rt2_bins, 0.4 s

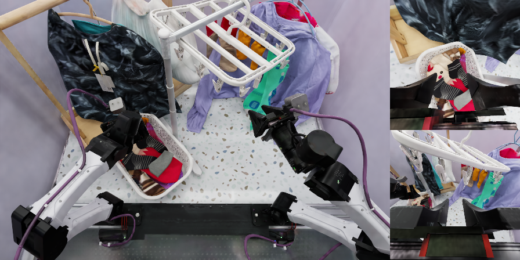R 211 -166 397, 91 41 3, 41 -91 -1, 36. L 266 244 168, 76 20 -62, 35 -92 15, 81. Camera -165 16 957, 49 -1 -87, 0 -100 1

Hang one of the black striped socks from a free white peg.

0 130 136 137 128 124 135 147 143 118 100 133 177 158 18
